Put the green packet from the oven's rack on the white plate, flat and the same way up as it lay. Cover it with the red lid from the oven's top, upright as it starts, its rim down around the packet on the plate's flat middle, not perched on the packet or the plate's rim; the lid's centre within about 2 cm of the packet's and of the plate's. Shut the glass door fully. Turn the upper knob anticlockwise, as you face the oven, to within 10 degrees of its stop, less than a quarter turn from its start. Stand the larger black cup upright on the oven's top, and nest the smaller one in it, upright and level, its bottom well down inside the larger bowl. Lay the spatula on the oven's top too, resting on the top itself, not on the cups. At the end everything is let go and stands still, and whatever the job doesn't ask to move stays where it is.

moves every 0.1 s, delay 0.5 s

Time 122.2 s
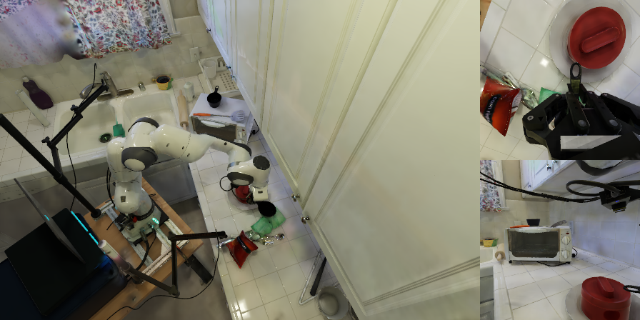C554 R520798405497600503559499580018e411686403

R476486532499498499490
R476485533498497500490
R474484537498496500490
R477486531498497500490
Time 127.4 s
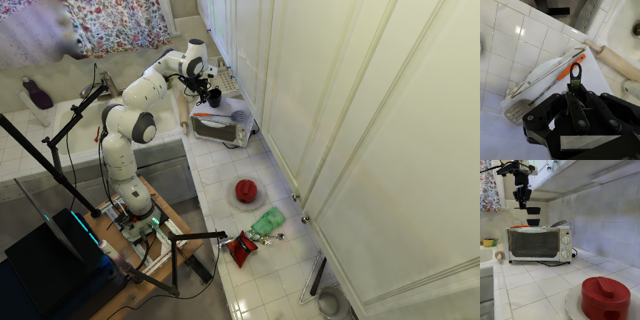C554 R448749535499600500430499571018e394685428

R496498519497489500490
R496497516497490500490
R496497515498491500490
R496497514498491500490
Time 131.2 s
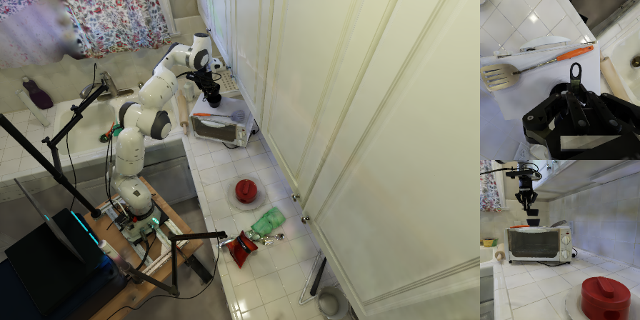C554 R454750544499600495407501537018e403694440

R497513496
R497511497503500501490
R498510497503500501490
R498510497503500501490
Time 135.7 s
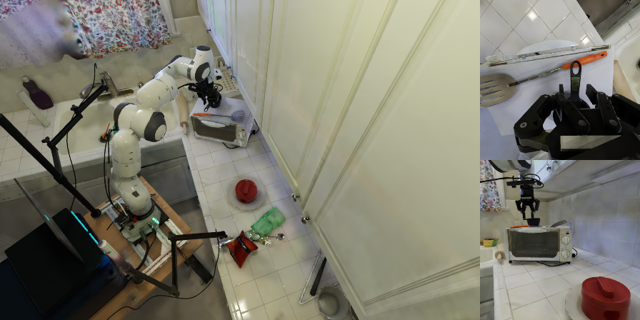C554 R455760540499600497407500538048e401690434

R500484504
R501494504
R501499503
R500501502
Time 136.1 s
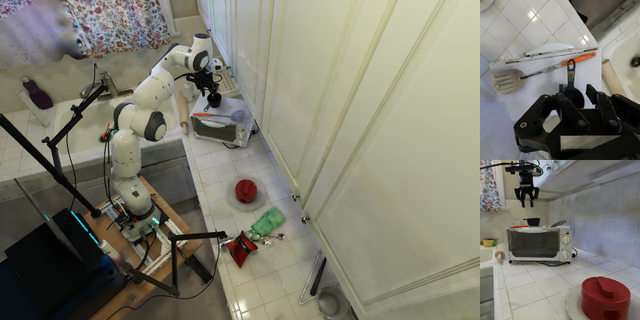C554 R455744539499600498407500538048e401690435

hold
hold
hold
hold
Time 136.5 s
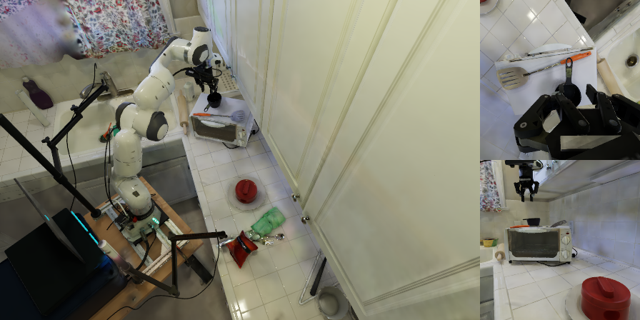C554 R455738540498600498407499538048e402692437

R502499499
R502500499
R502500499
hold
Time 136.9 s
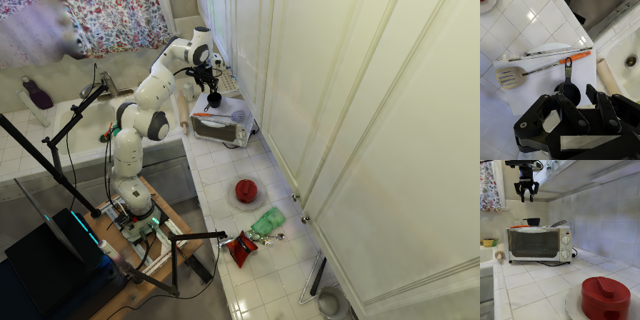C554 R454739540498600498407499537048e402692437

hold
hold
hold
hold
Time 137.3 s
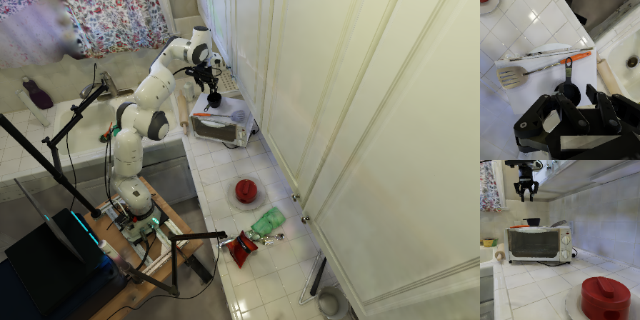C554 R454738540499600497407500537048e402692438

hold
hold
hold
hold
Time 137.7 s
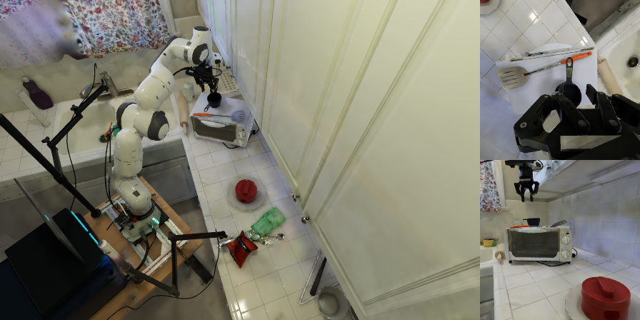C554 R455739540499600497407500537048e402692438

hold
hold
hold
hold
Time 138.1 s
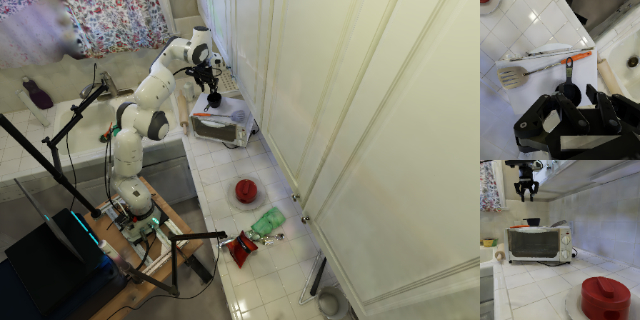C554 R455739540499600497407500537048e402692438

hold
hold
hold
hold
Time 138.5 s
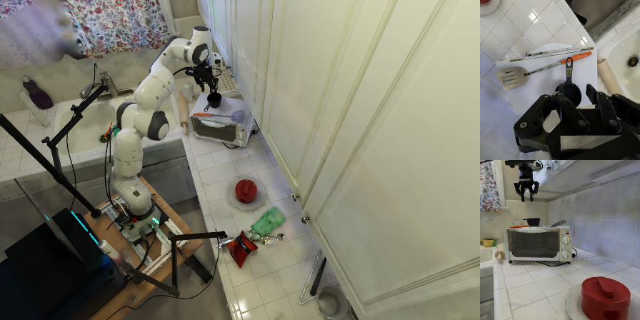C554 R455739540499600497407500538048e402692438

done
